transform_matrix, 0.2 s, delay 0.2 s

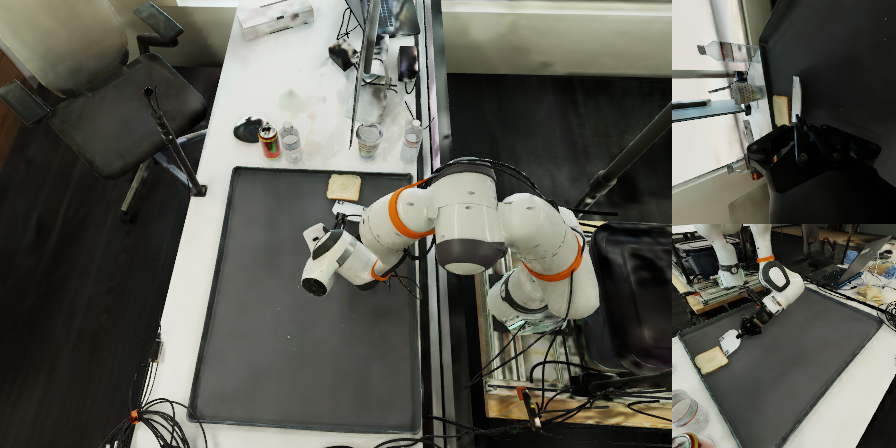R 496 -243 45, -19 -85 -50, 11 48 -87, 2. Camera 473 392 1272, 3 -45 -89, -100 -6 -1
matrix: -0.976 0.113 -0.187 0.496 0.218 0.483 -0.848 -0.243 -0.005 -0.868 -0.496 0.045; gripper: 0.002

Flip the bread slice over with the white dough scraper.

matrix: -0.976 0.156 -0.152 0.494 0.210 0.480 -0.852 -0.247 -0.059 -0.863 -0.501 0.056; gripper: 0.000
